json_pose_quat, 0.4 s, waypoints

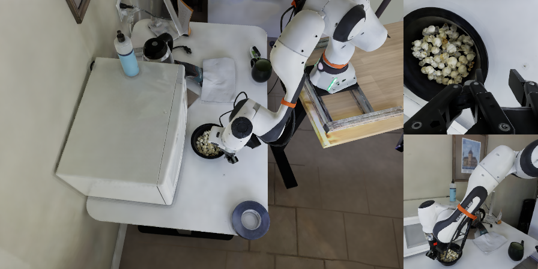R 578 275 123, 4 -18 -98, -24 95 -19, 38. Camera 782 720 1275, -10 -43 -90, -97 23 0
{"arm": {"position": [0.578, 0.275, 0.123], "rotation": [0.009, -0.122, 0.988, -0.094], "gripper": 0.038}}

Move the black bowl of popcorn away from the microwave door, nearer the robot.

{"arm": {"position": [0.594, 0.278, 0.113], "rotation": [0.011, -0.116, 0.987, -0.107]}}
